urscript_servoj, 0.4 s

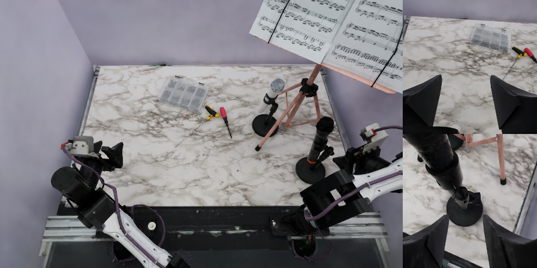R joints -71 69 63 -90 -59 -99, 174 -415 211, 80 33 -51, 39 -92 2, 49. L joints 50 14 28 -18 59 -5, 204 324 252, 99 -15 -5, -14 -98 15, 67. Camera -169 47 963, 50 -1 -87, -1 -100 0
servoj([-1.2475, 1.2060, 1.0921, -1.5647, -1.0353, -1.7205]) # right
rq_move(116) # right
servoj([0.8750, 0.2478, 0.4808, -0.3124, 1.0312, -0.0813]) # left
rq_move(65) # left

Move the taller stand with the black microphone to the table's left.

servoj([-1.1422, 1.1783, 0.9420, -1.2919, -1.1824, -1.5594]) # right
rq_move(131) # right
rq_move(68) # left
